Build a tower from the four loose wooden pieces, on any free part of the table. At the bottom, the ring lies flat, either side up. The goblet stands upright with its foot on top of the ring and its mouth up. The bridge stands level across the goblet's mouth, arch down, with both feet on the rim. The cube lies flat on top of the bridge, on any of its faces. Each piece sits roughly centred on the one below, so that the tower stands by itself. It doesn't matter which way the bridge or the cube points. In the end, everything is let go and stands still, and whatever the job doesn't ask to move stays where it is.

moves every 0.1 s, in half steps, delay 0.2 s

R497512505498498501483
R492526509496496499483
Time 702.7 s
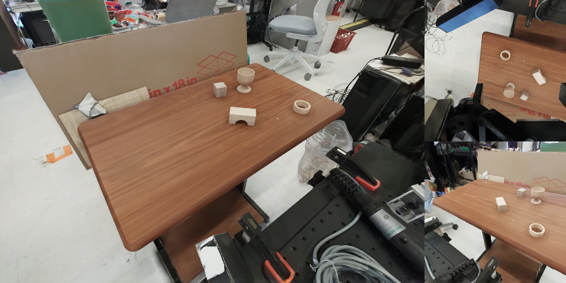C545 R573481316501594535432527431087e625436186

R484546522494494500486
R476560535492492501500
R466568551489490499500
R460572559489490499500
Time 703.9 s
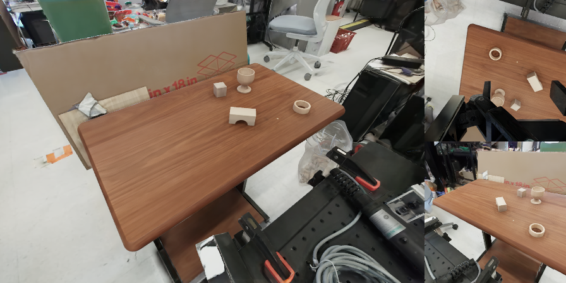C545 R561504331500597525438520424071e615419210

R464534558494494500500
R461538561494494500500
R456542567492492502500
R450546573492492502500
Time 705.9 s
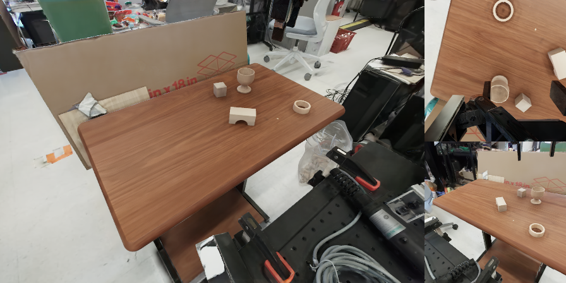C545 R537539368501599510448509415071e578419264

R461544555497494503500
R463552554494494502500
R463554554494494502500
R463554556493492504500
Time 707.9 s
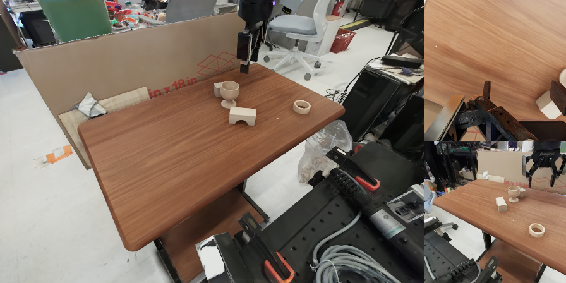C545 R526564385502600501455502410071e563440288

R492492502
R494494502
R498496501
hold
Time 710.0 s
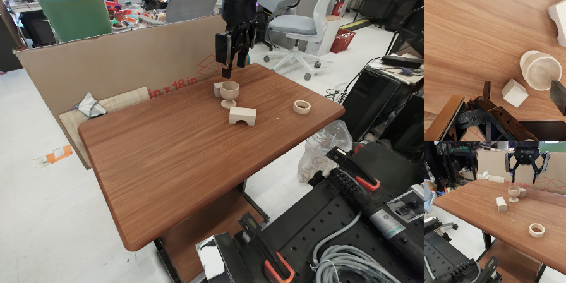C545 R514562372500600497444498417071e561436283

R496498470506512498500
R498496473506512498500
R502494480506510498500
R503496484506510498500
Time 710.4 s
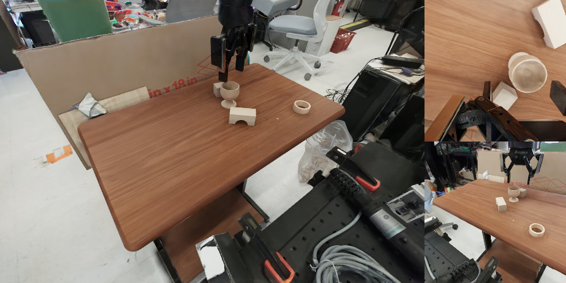C545 R512563368500600497440498420071e561435281

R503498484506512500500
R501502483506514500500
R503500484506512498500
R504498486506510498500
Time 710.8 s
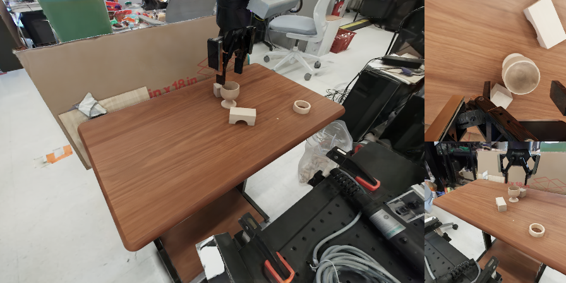C545 R511563367500600497437498422071e561435280

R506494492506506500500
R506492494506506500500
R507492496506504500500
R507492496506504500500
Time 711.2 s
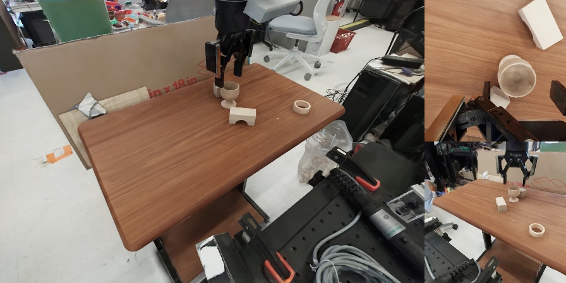C545 R511564366500600497436498423071e560434280

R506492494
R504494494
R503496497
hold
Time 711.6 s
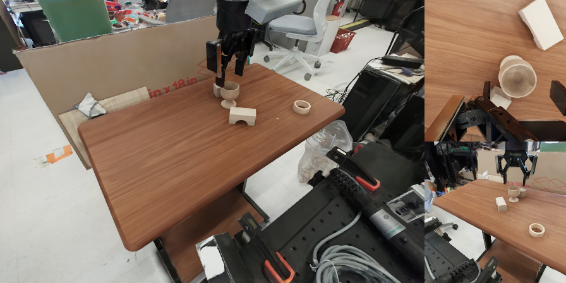C545 R512563365500600500435500424071e560433279

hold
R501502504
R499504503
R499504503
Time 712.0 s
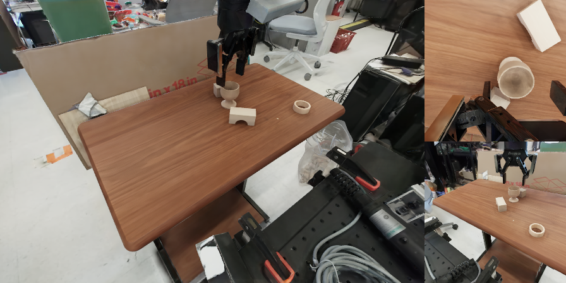C545 R512563365500600500434500424071e560433278

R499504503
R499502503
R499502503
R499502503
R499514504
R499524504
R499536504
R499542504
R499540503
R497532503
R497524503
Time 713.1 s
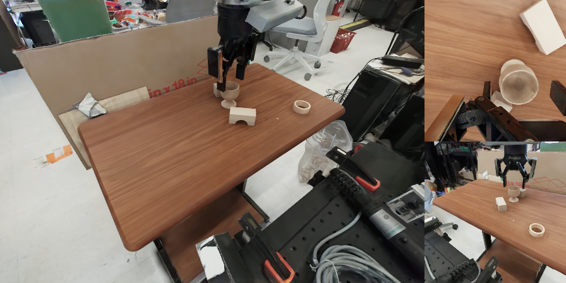C545 R513568365501600500435501424071e559434279

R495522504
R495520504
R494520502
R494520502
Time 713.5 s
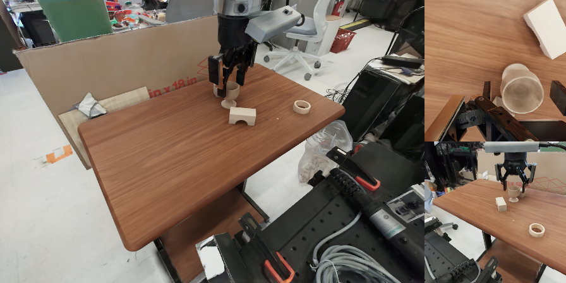C545 R513571365501600501435501424071e558436280

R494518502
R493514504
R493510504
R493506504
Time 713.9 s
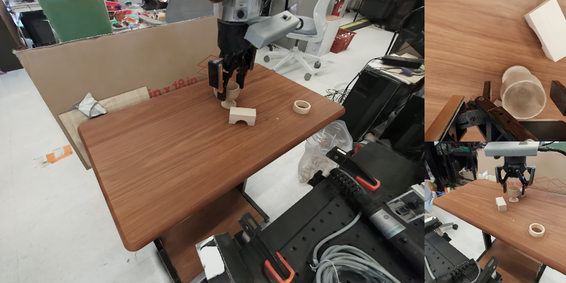C545 R513573365501600501435502424071e558437281

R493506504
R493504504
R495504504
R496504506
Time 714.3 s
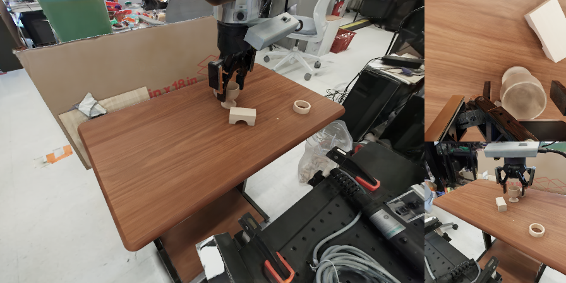C545 R513573365501600501435501424071e558437281

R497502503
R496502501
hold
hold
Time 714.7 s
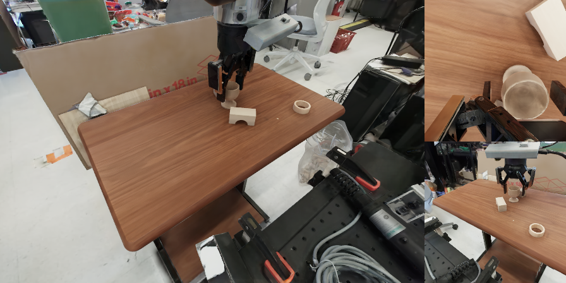C545 R512574366501600501434501425071e558438282

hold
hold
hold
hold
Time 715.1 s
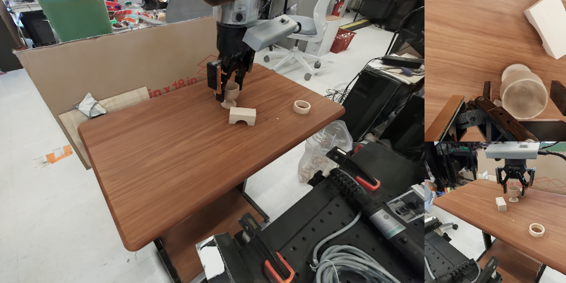C545 R512574365500600500434500425071e558438282

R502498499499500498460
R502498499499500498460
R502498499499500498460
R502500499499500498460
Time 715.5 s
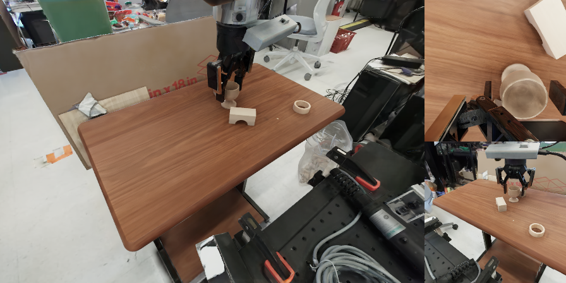C545 R512574365500600500435500424059e558438282

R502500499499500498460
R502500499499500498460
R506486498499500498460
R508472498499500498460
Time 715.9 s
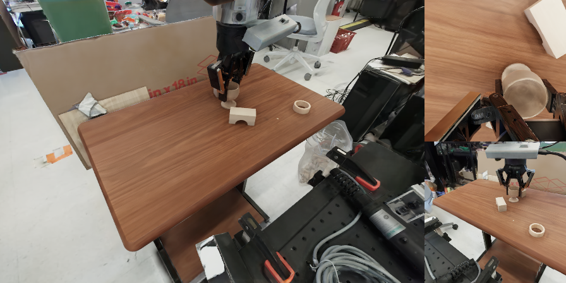C545 R512574365500600500435500424047e558438282

R527454498499498498490
R546438493500494500490
R572436489500490500490
R591440481500486500490
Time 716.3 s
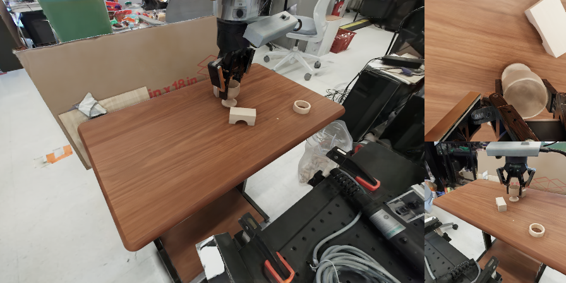C545 R513571366500600500435500424047e559436281

R595450476499486498490
R602460471499486498490
R603468469499486498490
R608474469501486497490
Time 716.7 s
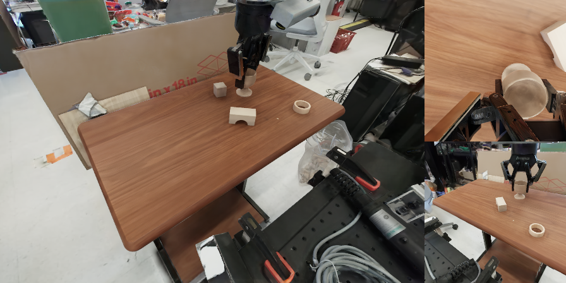C545 R524564367500600499439499421047e565431279

R584478473502488499490
R582484475504488499490
R583488477504488499490
R586492479506486498490
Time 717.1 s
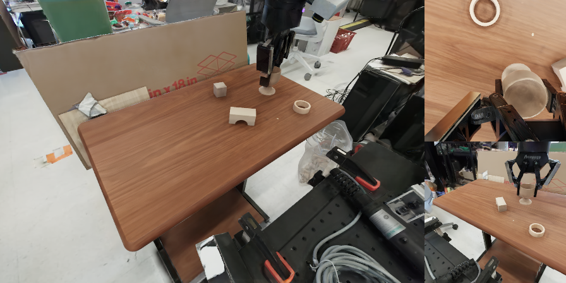C545 R537562364500600497443498418047e571427277

R574492482506488500490
R564492483506488500490
R554494485506488500490
R548496487506490500490
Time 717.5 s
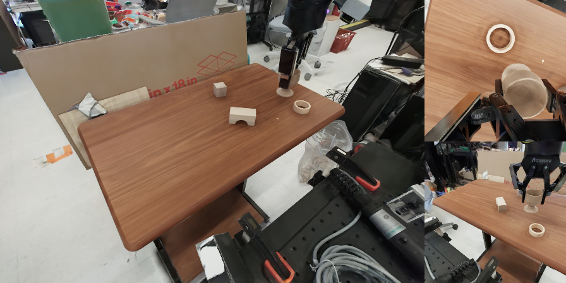C545 R548563363500600497448498415047e574425275

R542496488506490500490
R539496490506492500490
R529492491506492498490
R526494489504492499490
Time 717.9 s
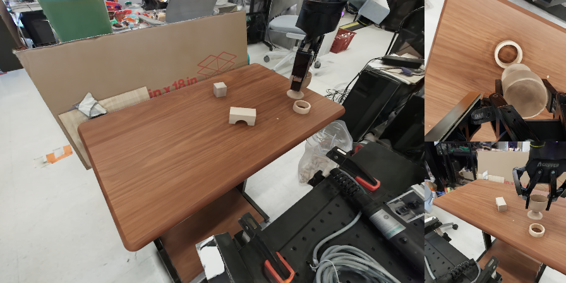C545 R553564362500600497451498413047e576425275

R524494490506492500490
R527498491506492500490
R529498491506492500490
R523496493504494501490
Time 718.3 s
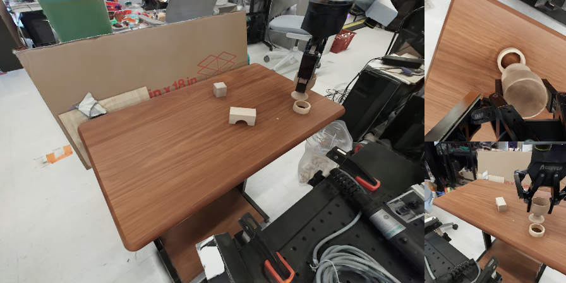C545 R556565362500600497454498411047e577425275

R515494493504496501490
R509492495504496501490
R506490494504498501490
R506490494
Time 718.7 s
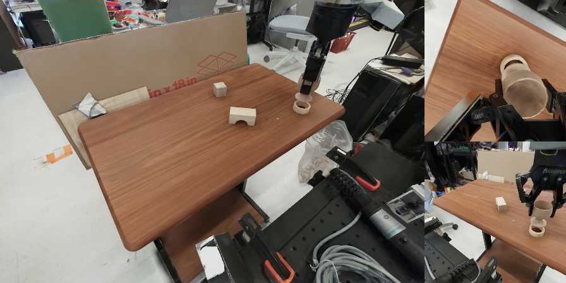C545 R558565362500600497455498411047e578424275

R506490494
R506492494
R504492494
R503496495
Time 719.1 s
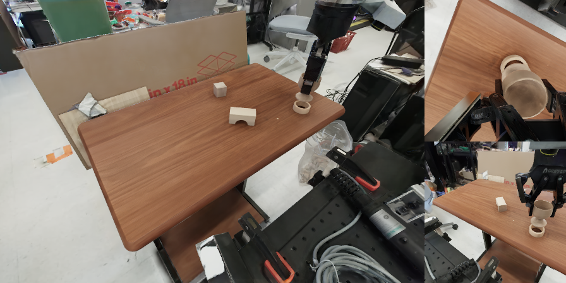C545 R558565361500600498455498411047e578424275

hold
hold
hold
hold
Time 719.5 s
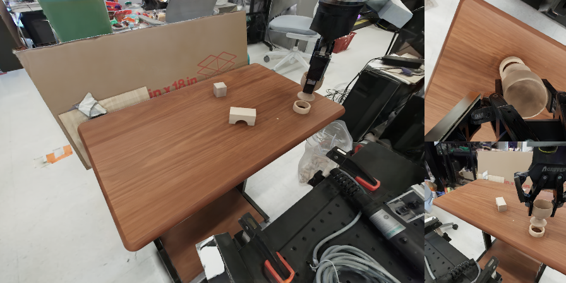C545 R559564360500600499456499410047e579423273

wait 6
R499510504
R499518503
R499520503
R499524503
R499524503
R499520504
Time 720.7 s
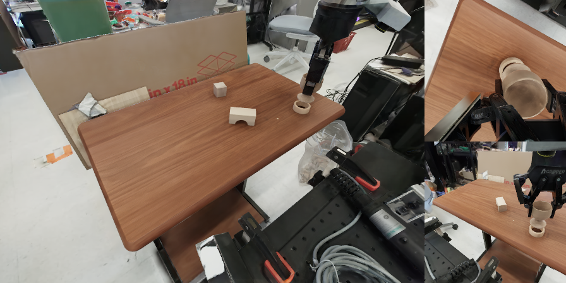C545 R559566360500600499456499410047e579424274

R497520505
R497518505
R497516503
R497514503
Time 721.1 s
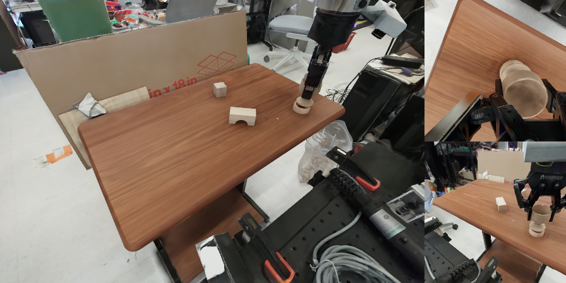C545 R559568360501600499456500410047e578425276

R495510504
R496508506
R496506506
R497504505
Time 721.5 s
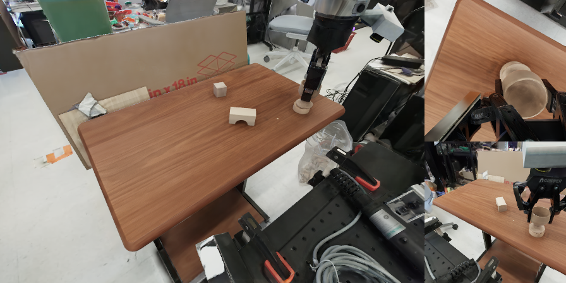C545 R559569360501600499456500410047e578425276

R497504505
R496504506
R495504504
R495502504
R496502501
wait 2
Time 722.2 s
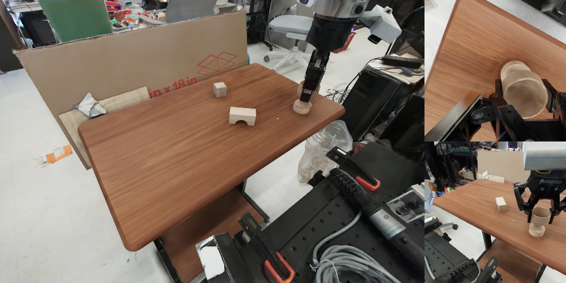C545 R559570361500600499455500411047e577426277

hold
hold
R500498500502498499524
R500498500502498499524
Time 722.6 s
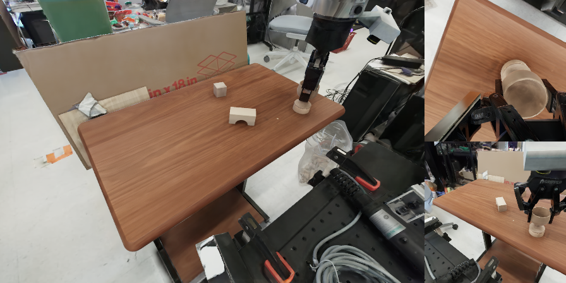C545 R558570361500600499455499411047e577426277

R499498498500498500524
R501500497500498500517
R501488497500498500509
R501474497
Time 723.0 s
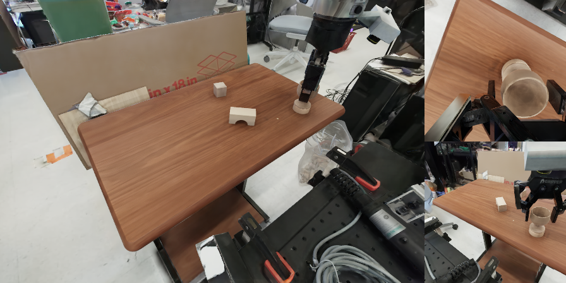C545 R558570361500600500456500410071e577426277

R501450497
R501428496
R478420484497496499500
R458418474497492497500
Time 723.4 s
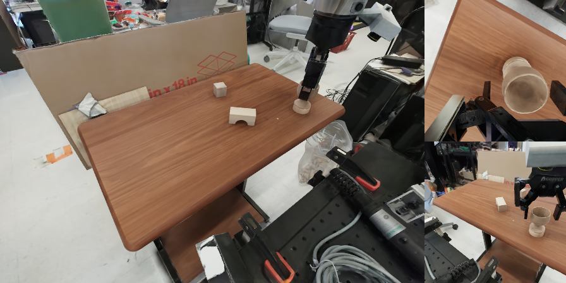C545 R558567362499600501456500410071e578425275

R436442464499488496500
R424468459498486494500
R428488460498486494500
R430504460498486492500
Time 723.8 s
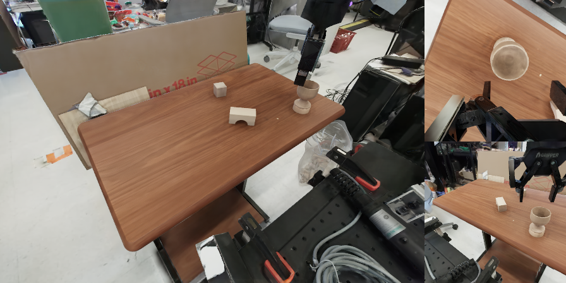C545 R548558360498600501462500408071e579422270

R431512463498486492500
R437518468498488492500
R436526470500488494500
R438530478500488494500
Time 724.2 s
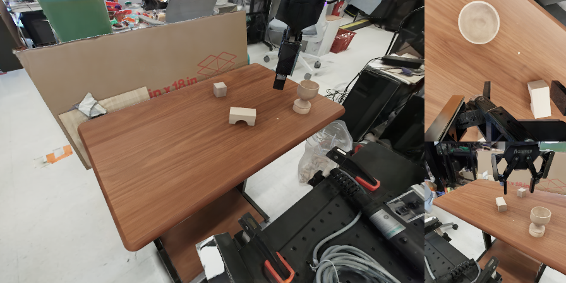C545 R535559354498600500470499405071e576422269

R443532487502488493500
R461526496502492493500
R468526500503492495500
R476524504503492495500
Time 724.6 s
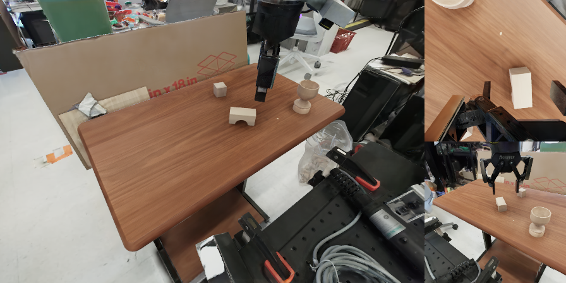C545 R526563349498600498477498403071e572423270

R480522502503492495500
R482520502503492495500
R484518503503492495500
R489514506503494495500
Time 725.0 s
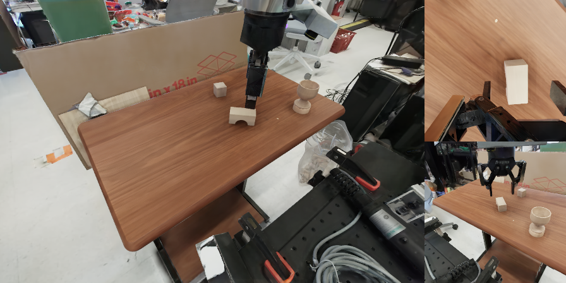C545 R522566348499600498481498402071e569425272

R494514506503492497500
R494514506503490497500
R494516506503490497500
R496516506503490495500
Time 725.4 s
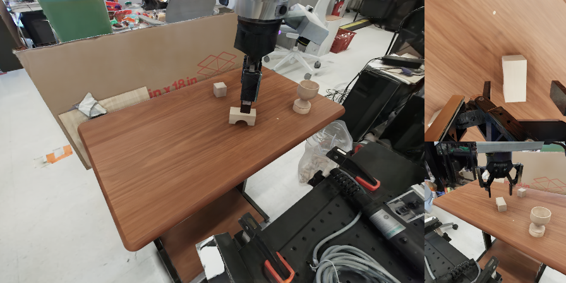C545 R520568348499600498483498401071e568426273

R498512507503492495500
R501506508503494495500
R501502508503496497500
R502500508
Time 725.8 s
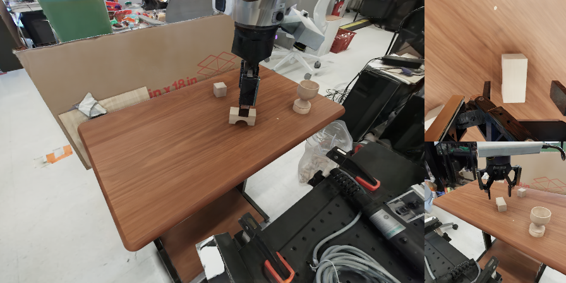C545 R519570347499600498486498401071e567427274

R502500506
R502502506
R501502504
hold
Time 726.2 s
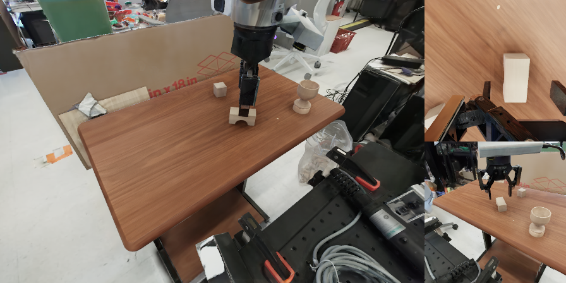C545 R519570348500600499488499401071e567427274

hold
hold
hold
hold
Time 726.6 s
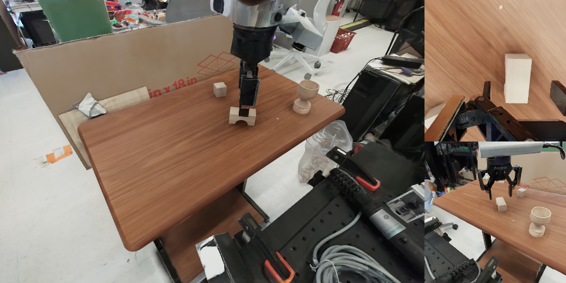C545 R519570348500600500488500401071e567428275

R502512499
R502522499
R502524499
R502526499
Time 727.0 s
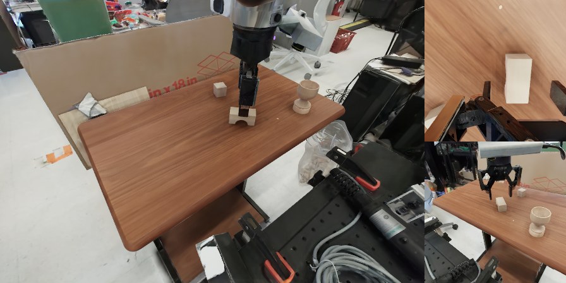C545 R519571348500600500488500401071e566428275

R500524500
R500520500
R499520503
R498518501
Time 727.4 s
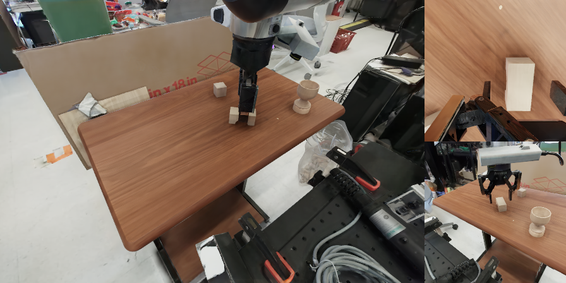C545 R519575348500600500488500401071e565430277

R498518501
R498512501
R498506501
hold
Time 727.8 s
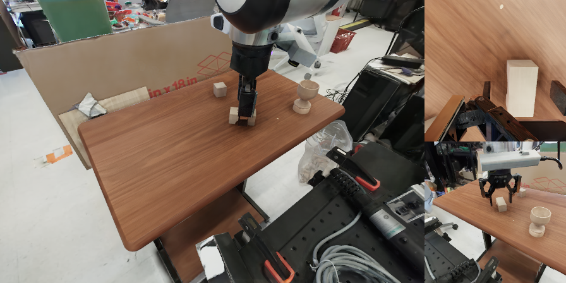C545 R519577348501600500488500401071e564431278

hold
hold
hold
hold
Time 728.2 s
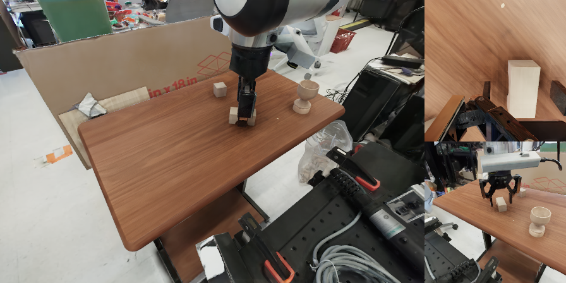C545 R519578349501600500488500401071e564431278

R501500497500500500460
R501500497500500500460
R501500497500502500460
R501500497500502500460
R501500497500500500460
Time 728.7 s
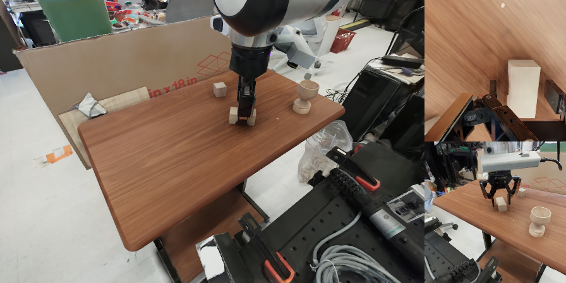C545 R519578349501600500488500401049e564431278

R501500497500500500460
R501500497500500500470
R501500497500500500470
R501488497500500500470
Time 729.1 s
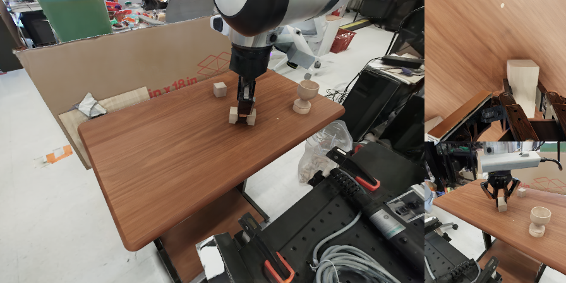C545 R519578349500600500487500401030e564431278

R502476499
R508454499500506500490
R513432502500512500490
R533406504497522499490
R552390506497530499490
R580388512497534499490
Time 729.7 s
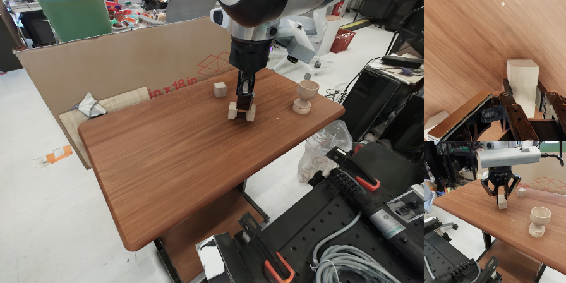C545 R519572350500600501483501402030e566429276

R599392512497536499490
R607416512497534499490
R606436510497530499490
R592454506496526499490
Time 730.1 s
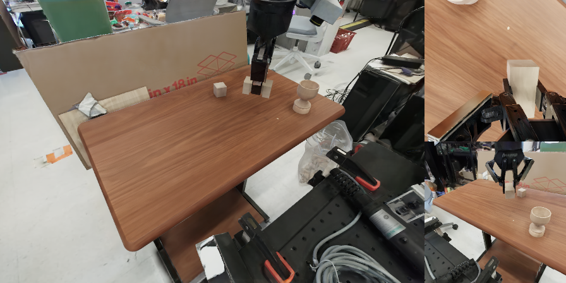C545 R530558355500600501466501406030e573423270

R590470505496524499490
R584478506496524501490
R575484505498522501490
R557486500496516501490
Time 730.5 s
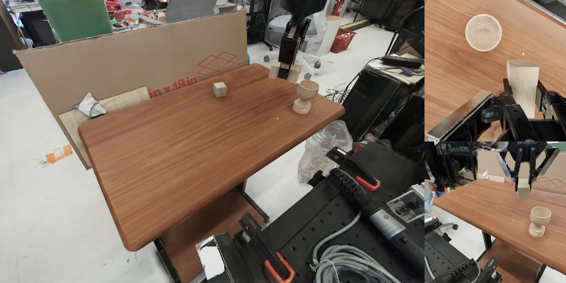C545 R544554358501600501454501411030e578420267

R544488498496516501490
R535492497496516501490
R532494496496518501490
R530494496497516503490
